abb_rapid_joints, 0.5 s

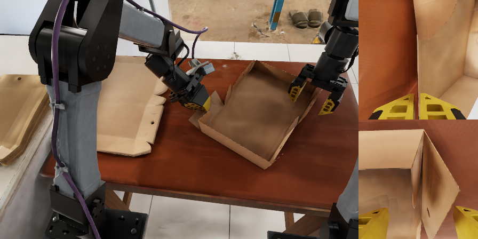R joints -5 130 101 -80 -8 24, 355 -238 27, -31 17 -94, -50 -87 1, 59. L joints -13 123 79 -52 48 15, 323 27 28, -24 -71 -66, -33 -58 74, 1. Camera -84 -4 542, 57 15 -81, 15 -99 -8
T_ROB_R: MoveAbsJ [-5.0,129.7,101.1,-80.2,-7.9,23.7], vmax, fine, tool0;
T_ROB_R: g_MoveTo 59.1;
T_ROB_L: MoveAbsJ [-13.3,122.9,79.1,-52.3,48.3,15.4], vmax, fine, tool0;
T_ROB_L: g_MoveTo 1.3;

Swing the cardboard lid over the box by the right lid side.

T_ROB_R: MoveAbsJ [-5.5,129.9,101.4,-80.2,-8.3,23.2], vmax, fine, tool0;
T_ROB_R: g_MoveTo 0.0;
T_ROB_L: MoveAbsJ [-13.3,123.0,79.3,-52.5,47.3,15.5], vmax, fine, tool0;
T_ROB_L: g_MoveTo 0.0;
